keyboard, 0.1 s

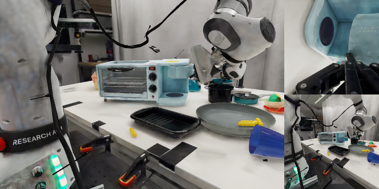R 215 140 774, -33 48 81, -17 -88 45, 0. Camera 286, -1 26 96, 100 4 0

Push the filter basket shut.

> a6 w2
